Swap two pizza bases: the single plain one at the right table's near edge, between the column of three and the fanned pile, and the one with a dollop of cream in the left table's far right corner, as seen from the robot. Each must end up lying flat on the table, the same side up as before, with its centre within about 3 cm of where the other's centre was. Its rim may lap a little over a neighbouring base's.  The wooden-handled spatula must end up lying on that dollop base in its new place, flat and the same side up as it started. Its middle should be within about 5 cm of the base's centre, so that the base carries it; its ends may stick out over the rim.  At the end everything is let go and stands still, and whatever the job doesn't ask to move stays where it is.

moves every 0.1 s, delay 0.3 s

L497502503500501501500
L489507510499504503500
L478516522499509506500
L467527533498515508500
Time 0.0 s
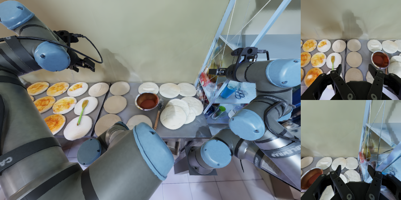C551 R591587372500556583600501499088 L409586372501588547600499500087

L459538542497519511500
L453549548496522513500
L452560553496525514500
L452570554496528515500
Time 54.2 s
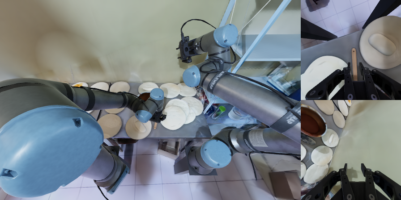C551 R542582412466558574476418552050 L508681343500600500404500529033

L499504500
L499504499500499501500
L499504499
L499504499500498500500
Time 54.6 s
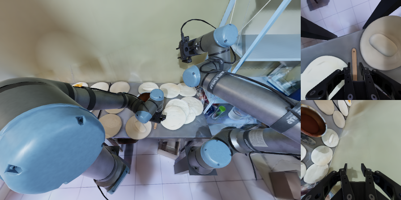C551 R542582412466558574476418552050 L508682343501600500404501527033

L500504500
L499505499500498500500
L499505499
L499504499500498500500
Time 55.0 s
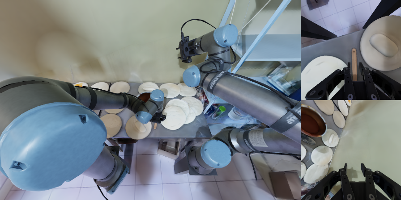C551 R542582412466558574476418552050 L508683343500600500403500526033

L500503499
L500502499
L499502499
hold
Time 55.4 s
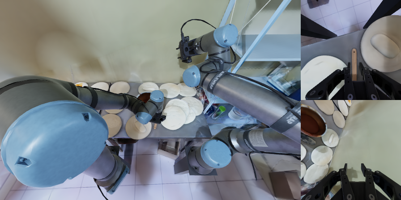C551 R542582412466558574476418552050 L508684343500600501403500524033

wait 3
L500506500
L500516500
L500520500
L500514500
L500504500
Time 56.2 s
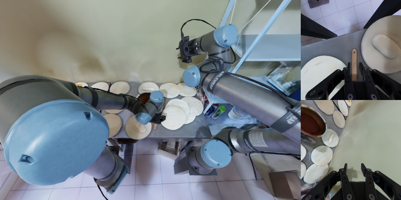C551 R542582412466558574476418552050 L508685342500600500403500524033

hold
hold
hold
L500501500
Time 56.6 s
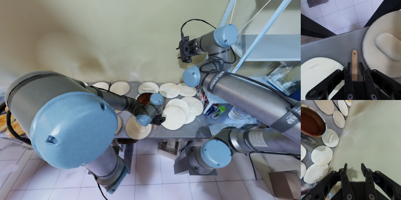C551 R542582412466558574476418552050 L508690342500600500403500524033

hold
L500502500
L500502500
L500503500
L500503500
L500503500
L500503500
L500503500
L500503500
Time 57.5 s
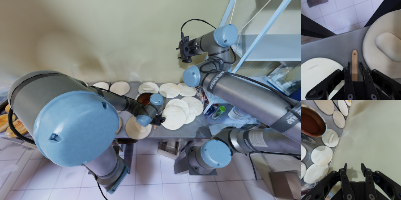C551 R542582412466558574476418552050 L508691342500600500403500524033

L500500500
L500500500
L499498498
hold
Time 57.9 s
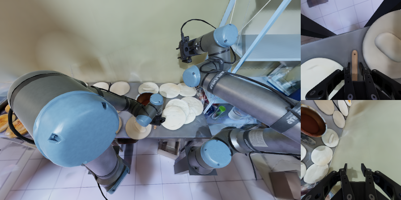C551 R542582412466558574476418552050 L508691343501600501403500524033

hold
hold
hold
hold
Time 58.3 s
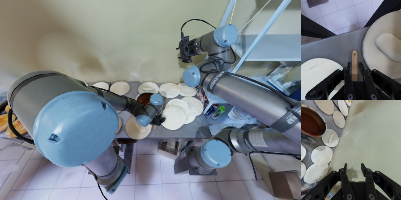C551 R542582412466558574476418552050 L508690342500600500403500524033

hold
L500499501
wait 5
L500500500499500500467
L500500500499500501467
L500500500499500501469
L500500499500500501481
L500500499500500500481
L500500499500500500481
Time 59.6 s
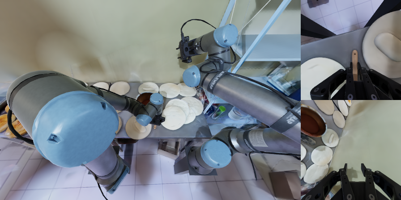C551 R542582412466558574476418552050 L508690342500600500403500524019

L499499494500499500490
L499499488500498500490
L498499483500497500490
L499500485
L499500485500497500490
L499499485
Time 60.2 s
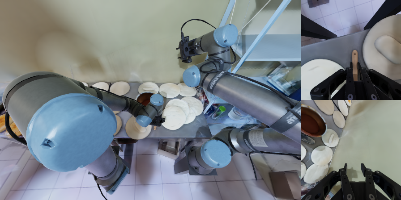C551 R542582412466558574476418552050 L508690339500600500402500522019

L498499483500497500490
L499499485
L499500485500497500490
L500499485500497500490
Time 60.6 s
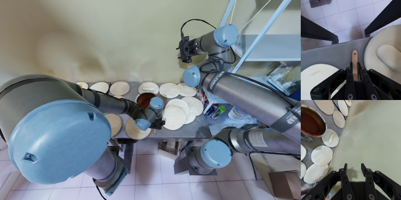C551 R542582412466558574476418552050 L507690334500600499402500519019

L499499483500496500490
L499499485
L499500485500497500490
L500500485
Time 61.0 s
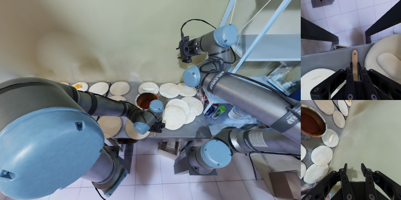C551 R542582412466558574476418552050 L507690328500600499401500515019

L501500484501497500490
L500499485501497500490
L500499487500497500490
L500499488500497500490
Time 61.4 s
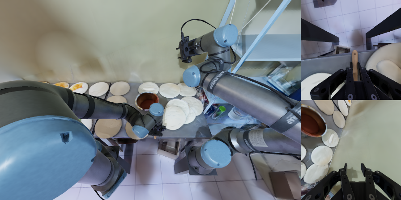C551 R542582412466558574476418552050 L507690322500600499401500512019

L501500489
L501500489500498500490
L501499491
L500499492500498500490
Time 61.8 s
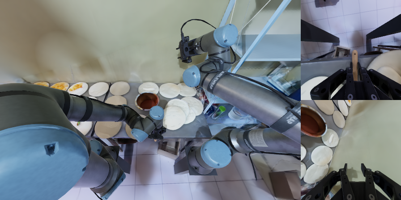C551 R542582412466558574476418552050 L507690318500600499400500508019

L500500493
L500500494
L500500494500499500490
L500499494
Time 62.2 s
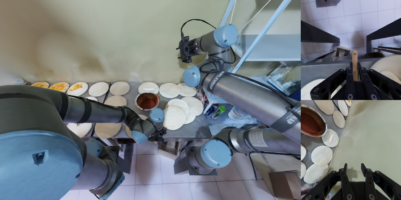C551 R542582412466558574476418552050 L507690315500600499400500506019

L500500494
L500499495500499500490
L500500496
L500500496
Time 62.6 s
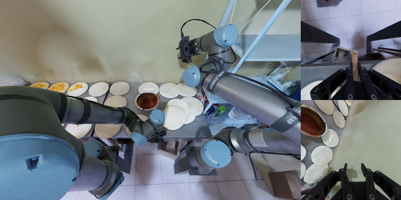C551 R542582412466558574476418552050 L507690313500600499400500505019

L500500496
L500500496500499500490
L500500497
L500500497
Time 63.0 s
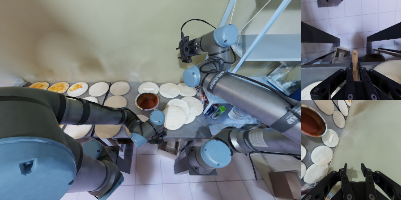C551 R542582412466558574476418552050 L508690312500600499400500504019

L500499497
L500499497
L500500496500499500490
L500500496
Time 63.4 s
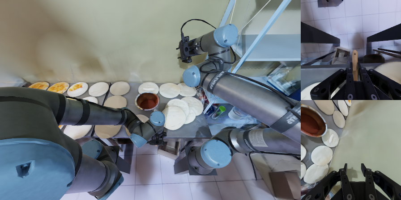C551 R542582412466558574476418552050 L508690311500600499400500503019

L500500497
L500500497
L500500497
hold
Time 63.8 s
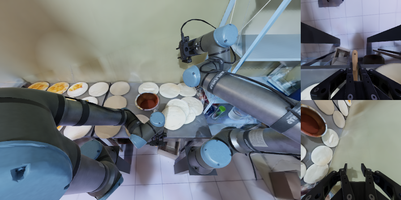C551 R542582412466558574476418552050 L508690310500600499400500503019

hold
hold
hold
L500499500500499500514
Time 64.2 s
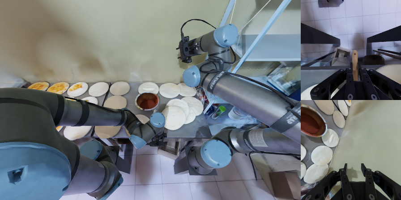C551 R542582412466558574476418552050 L508690309500600499400500503019

L500499500500499500513
L500499501500499500513
L500499503500500500505
L500499508
L501498514
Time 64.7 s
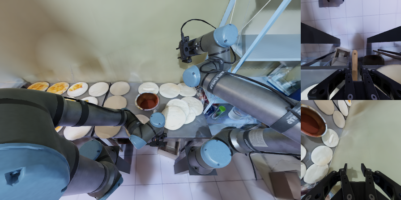C551 R542582412466558574476418552050 L508690309500600499400500502032

L501499517
L501499517
L500500515
L501500515
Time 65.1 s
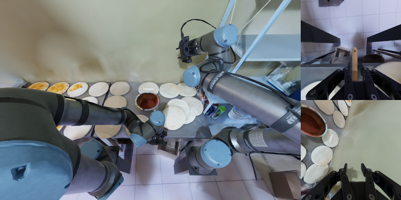C551 R542582412466558574476418552050 L508689313500600499400500502032

L501501515
L501501517
L501500517
L500501517
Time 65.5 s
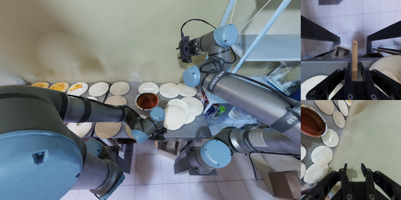C551 R542582412466558574476418552050 L508689318500600499400500502032

L500501516
L500501512
L501500511
L501500510
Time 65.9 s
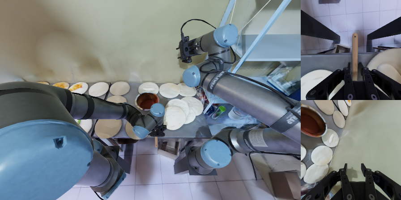C551 R542582412466558574476418552050 L508689324500600499400500502032

L500501512
L500501511
L500501509
L501501508
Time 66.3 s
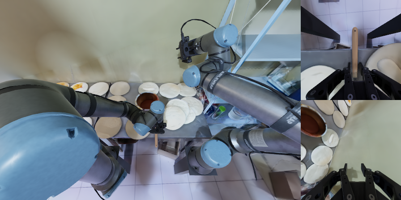C551 R542582412466558574476418552050 L508689328500600500400500502032

L501501507
L500501507
L500500507
L500501506
